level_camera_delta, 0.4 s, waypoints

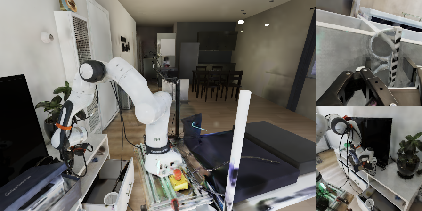R -549 717 761, -1 98 -20, 19 -20 -96, 53. Camera 1247, 0 33 95, 100 0 0

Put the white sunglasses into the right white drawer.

R499500500500500500447
